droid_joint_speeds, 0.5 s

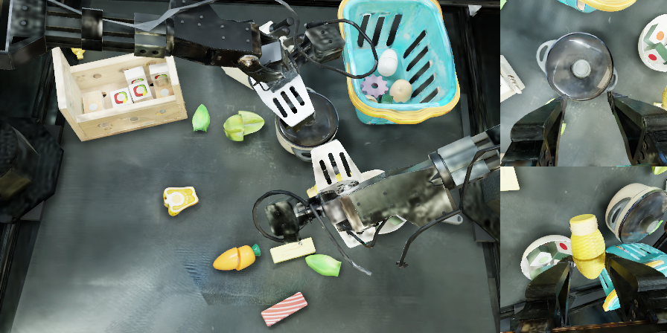R joints 20 9 15 -24 80 6, -32 -130 111, 46 -7 -89, 83 40 39, 34. L joints 9 20 -4 3 50 -25, 90 -50 123, 11 -37 -92, -86 -50 10, 49. Camera -298 15 826, 37 0 -93, 4 -100 2

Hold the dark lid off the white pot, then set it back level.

[0.00, 0.00, 0.00, -0.01, 0.00, 0.01, 1.00, -0.06, 0.01, 0.04, 0.23, -0.07, -0.22, 0.19]
